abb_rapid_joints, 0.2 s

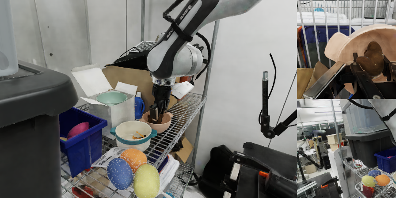R joints -15 52 -3 -91 7 147 -28, 671 -210 31, 7 1 -100, -9 100 1, 37. Camera 363 328 371, 52 -78 -37, -82 -57 4
MoveAbsJ [-15.5,52.5,-2.7,-90.7,6.5,146.7,-28.0], vmax, fine, tool0;
g_MoveTo 37.2;

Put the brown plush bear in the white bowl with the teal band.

MoveAbsJ [-15.5,51.8,-2.7,-91.1,6.5,146.4,-28.0], vmax, fine, tool0;
g_MoveTo 0.0;
